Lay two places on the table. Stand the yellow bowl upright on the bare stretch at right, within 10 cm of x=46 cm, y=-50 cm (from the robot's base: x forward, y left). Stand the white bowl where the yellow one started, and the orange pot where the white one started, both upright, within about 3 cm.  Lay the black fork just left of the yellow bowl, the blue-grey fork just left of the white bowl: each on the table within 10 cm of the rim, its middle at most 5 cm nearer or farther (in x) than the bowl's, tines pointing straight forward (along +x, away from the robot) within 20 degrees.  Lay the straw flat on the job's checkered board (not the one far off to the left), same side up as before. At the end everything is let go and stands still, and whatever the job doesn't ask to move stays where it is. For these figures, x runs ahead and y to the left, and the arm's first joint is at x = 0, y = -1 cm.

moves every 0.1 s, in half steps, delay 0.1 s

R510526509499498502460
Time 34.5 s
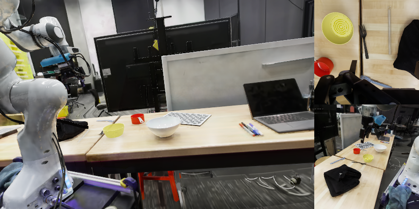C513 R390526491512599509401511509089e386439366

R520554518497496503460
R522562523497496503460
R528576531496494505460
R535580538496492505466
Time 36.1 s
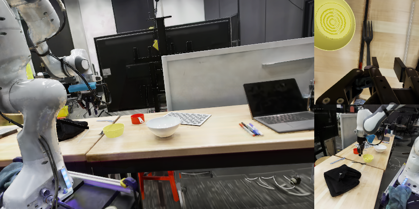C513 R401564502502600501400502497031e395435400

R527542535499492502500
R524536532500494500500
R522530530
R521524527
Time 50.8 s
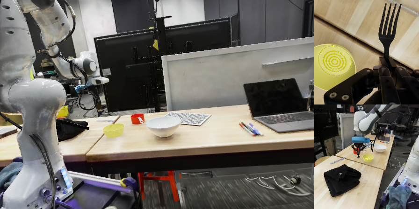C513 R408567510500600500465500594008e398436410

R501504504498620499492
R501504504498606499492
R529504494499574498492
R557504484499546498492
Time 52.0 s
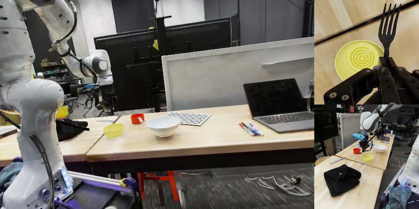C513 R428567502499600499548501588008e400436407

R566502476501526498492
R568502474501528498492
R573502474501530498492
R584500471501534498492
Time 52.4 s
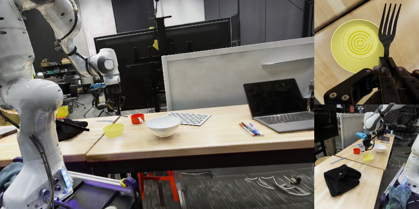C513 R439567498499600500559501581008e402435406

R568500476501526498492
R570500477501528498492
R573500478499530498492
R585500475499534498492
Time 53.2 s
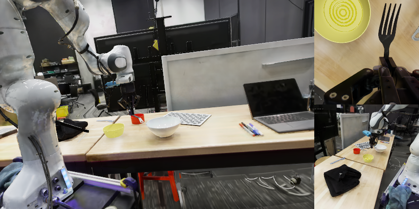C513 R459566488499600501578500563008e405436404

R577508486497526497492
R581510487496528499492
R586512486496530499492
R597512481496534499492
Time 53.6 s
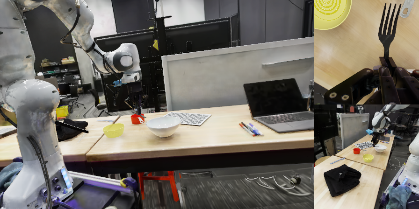C513 R470566483499600502586500552008e407436404

R581514487496526499492
R584514485496528501492
R586514486496530501492
R597512481496534501492
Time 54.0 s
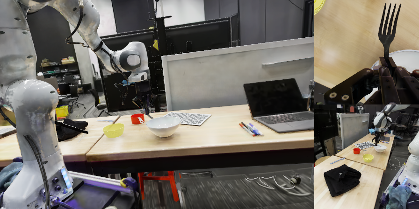C513 R481566479500600502592499540008e410437406

R581514489496528501492
R583514487496528501492
R588516487496530501492
R597514481496534501492
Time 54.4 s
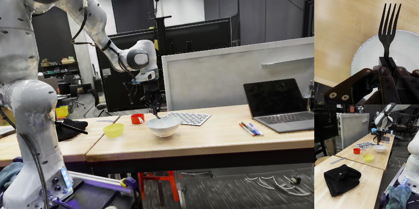C513 R491566475500600502596499528008e414438408

R583514487496528501492
R586516484496528501492
R590516485496530501492
R600516480496534501492
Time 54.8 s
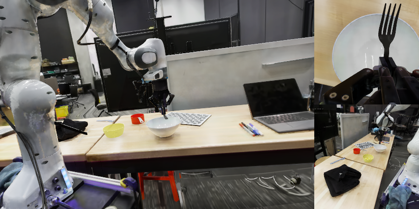C513 R502565471500600502599500515008e418439410

R584516485496528501492
R588516485496528501492
R593516484496530501492
R602516478496534501492
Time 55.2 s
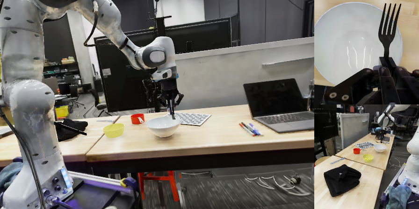C513 R513565467500600502600500502008e423441412

R586518484496528501492
R589528483496528501492
R591536483496532501492
R601542478494534500492
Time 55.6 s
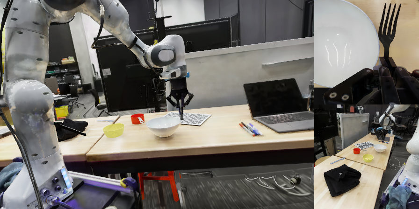C513 R523566462500600502599500489008e428444415

R584538485494528500492
R570560490494524500492
R557580496496524501492
R551592497496524501492
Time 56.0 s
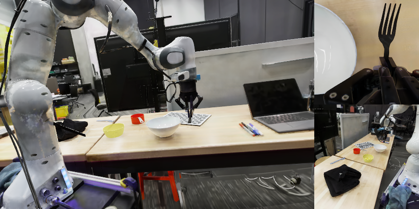C513 R532570459499600502597501476008e434449418

R551582498494520498492
R548576502495516496492
R540568506495510494492
R535562508498508493492
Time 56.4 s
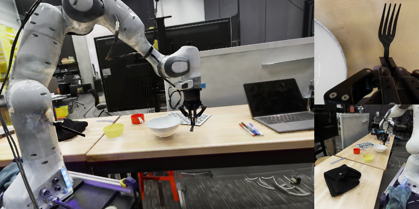C513 R535580458497600501595503469008e439454422

R531556507498506493492
R529550507498506493492
R529544509498504493492
R529540509498504493492
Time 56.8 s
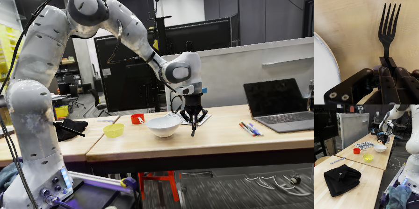C513 R535585457497600501594503467008e442456424

R527540508498504493492
R527540508497504495492
R527538508497504495492
R527532508498504493492
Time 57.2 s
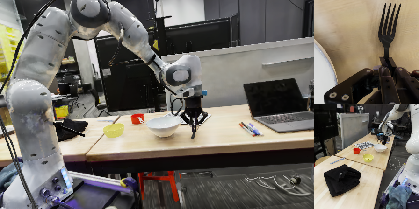C513 R535588457497600500594503467008e443458425

R527528508500504494492
R526524510500504494492
R525520507500502494492
R525520507498502493492
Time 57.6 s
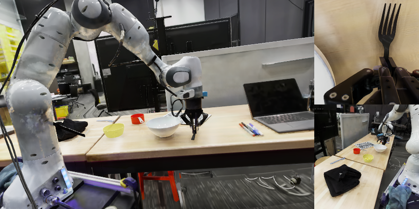C513 R536589458497600501594503466008e443458425

R525520507498502493492
R521520506
R515516505
R510508503
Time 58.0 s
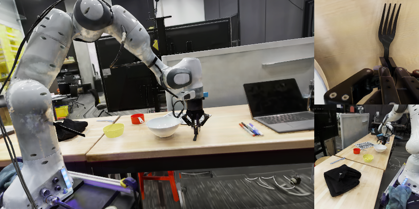C513 R538591458499600500594501466008e444460426

R504500501
hold
hold
hold
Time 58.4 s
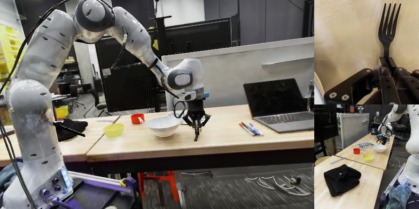C513 R539592459500600500594500465008e445461427

hold
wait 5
R497500497499500502522
R497498497499500502522
R497496497499500502521
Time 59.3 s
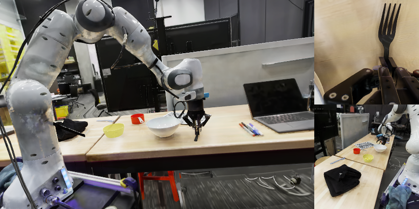C513 R539592459500600500594500465014e445461427

R499492498499500502511
R499464498
R499438498
R496396501
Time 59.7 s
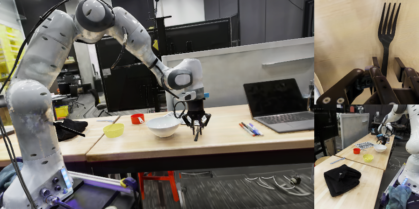C513 R539592459501600499594499466030e444460427

R489360503501498502500
R453358524501490504500
R420368543501480504500
R399412553501476504500
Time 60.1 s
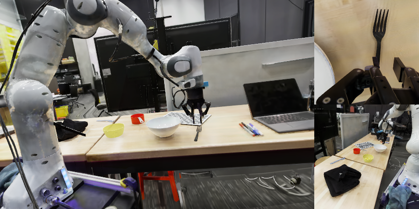C513 R540576461502600499595498468030e439455424

R388452554501472504500
R388480548500472506500
R412490528500478506500
R421490528501478504500
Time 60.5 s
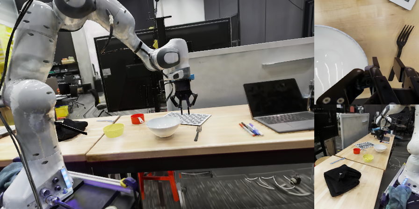C513 R526569471501600499598499481030e431449422

R422488531503476503500
R415486541504470501500
R429484535504474501500
R426484536504474499500
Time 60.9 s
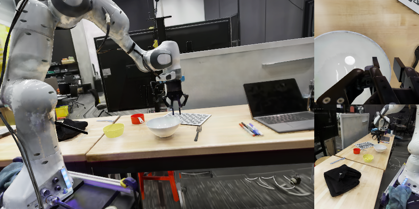C513 R516569477500600498600500491030e428447422

R424484538504472499500
R417484542504470499500
R431484534504474501500
R429484535504474501500
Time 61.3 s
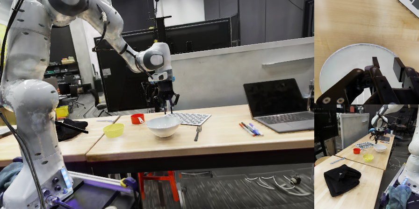C513 R506569484500600498600500503030e424445422

R429486535504472501500
R421486541504470499500
R434486532504474499500
R431486534504474499500
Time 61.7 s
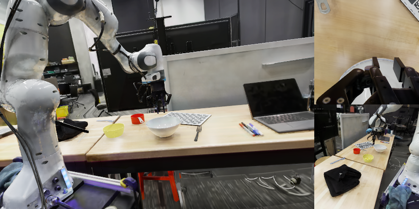C513 R496569491500600498599501514030e421444422

R429486535504472501500
R423486542504470501500
R436486533504474501500
R435486535504474499500
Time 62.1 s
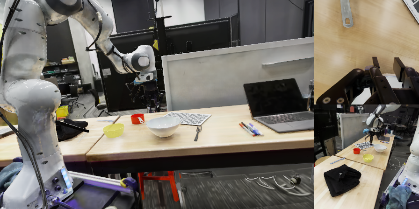C513 R486569498500600498597501526030e418443422

R433486536504472499500
R425486542504470499500
R436486533504474501500
R435488535502474501500
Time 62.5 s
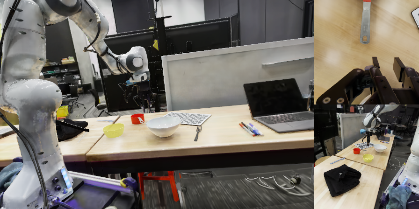C513 R476569505500600498593501537030e416443423

R433488534502472501500
R427488541502468501500
R440488534502474501500
R439488536502474501500
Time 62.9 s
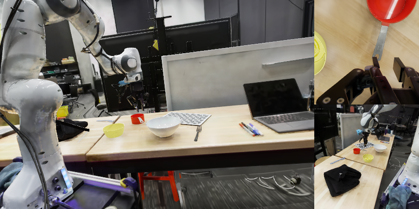C513 R466569512500600498588501548030e414443424

R438488540502472501500
R431488548502470501500
R446488540502474501500
R444488546502474501500
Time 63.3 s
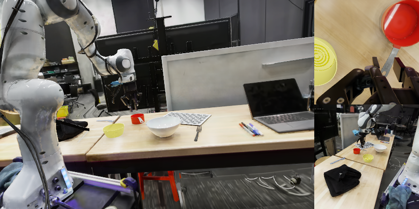C513 R456569518500600499581501558030e411443425

R444492548502472501500
R435494556502470501500
R448496547499474502500
R445498550499474502500
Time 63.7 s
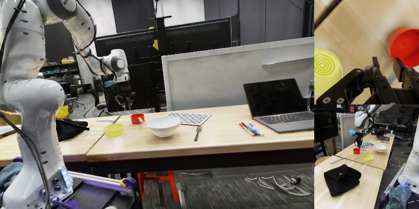C513 R446568524501600500574500567030e409443427

R444498554499472502500
R437498558498470501500
R448498549498474501500
R444498548498474501500
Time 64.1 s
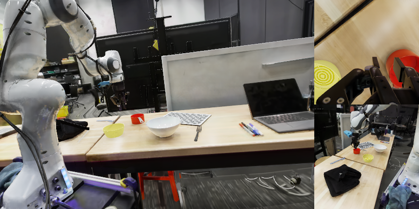C513 R436568532501600501566499575030e408444430

R441496549496472501500
R433496555495470503500
R447494545495474503500
R444496548495478503500
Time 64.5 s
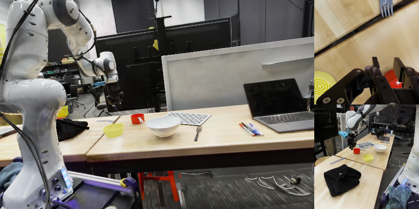C513 R426568539501600502556498583030e406446434

R443496550495480503500
R433496555496478501500
R446496547496482501500
R442498547495488503500
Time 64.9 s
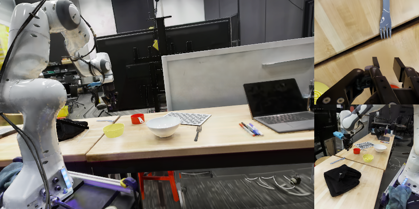C513 R417568546501600502549498587030e405449438

R441498549493492502500
R438498553493496502500
R444498548
R457512539
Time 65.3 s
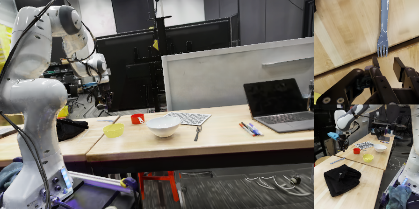C513 R408568553500600502545498589030e403452442

R470522531
R480528523
R484528518
R487522517
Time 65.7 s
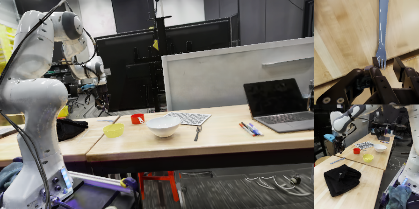C513 R402572556500600501545499589030e402455447

R487516517
R489512517
R489510517
R489510516
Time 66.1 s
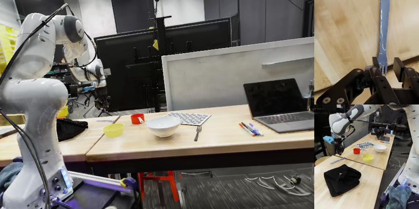C513 R401575557500600499545500589030e401458449

R491508516
R494504515
R496500513
R498498512
